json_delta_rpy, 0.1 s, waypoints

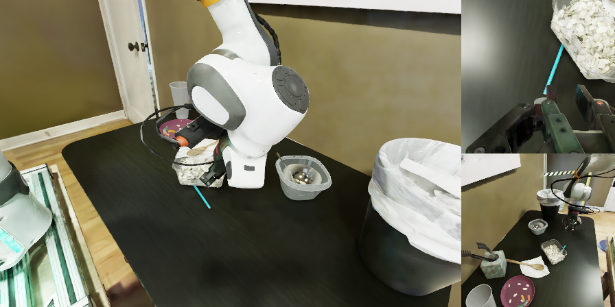R 406 -138 141, 3 54 -84, 96 20 17, 28. Camera 137 -496 519, 56 61 -56, 76 -65 5

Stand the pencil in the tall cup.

{"arm": {"position": {"x": 5.5, "y": -9.8, "z": -36.7}, "rotation": {"roll": 0.4, "pitch": 2.0, "yaw": -4.7}}}
